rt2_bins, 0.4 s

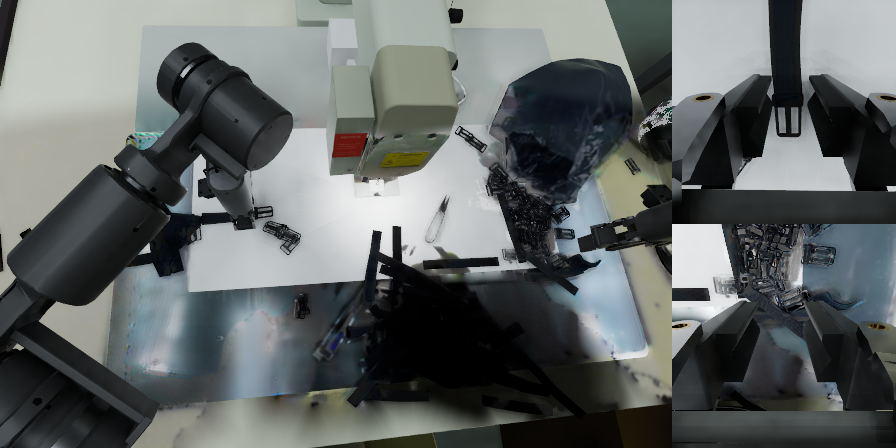R 405 -417 128, 3 1 -100, -2 -100 -1, 30. L 524 135 25, 0 0 -100, 100 5 0, 24. Camera 308 54 640, 28 -11 -95, -8 -99 9

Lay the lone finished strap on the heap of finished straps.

0 129 127 129 128 128 129 141 127 132 125 128 128 128 155
